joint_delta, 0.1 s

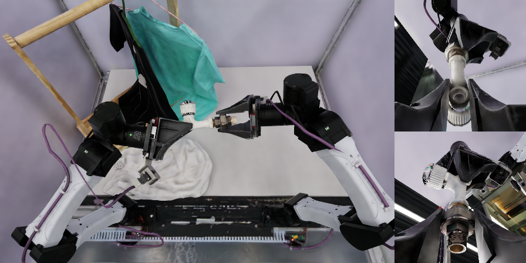R joints 32 65 84 -40 -49 116, 151 -32 469, 10 97 -23, -68 -10 -72, 40. L joints -33 50 65 -18 66 116, 129 55 465, -16 -99 -2, 39 -4 -92, 23. Camera -164 7 970, 49 4 -87, 1 -100 -4

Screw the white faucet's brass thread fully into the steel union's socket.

R498499504506499498489 L500500500500501500488
